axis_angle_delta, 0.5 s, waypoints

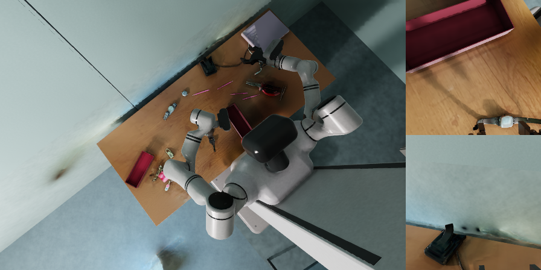R 425 -339 130, 79 19 -58, 25 -97 3, 64. L 229 47 46, -16 -9 -98, -87 49 9, 51. Camera 118 199 1213, 12 -10 -99, -63 -77 0

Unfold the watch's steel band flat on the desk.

left position: 0.7 -1.1 -1.4; rotation: 0.89 -0.36 -0.29 9.2; gripper: 5.1
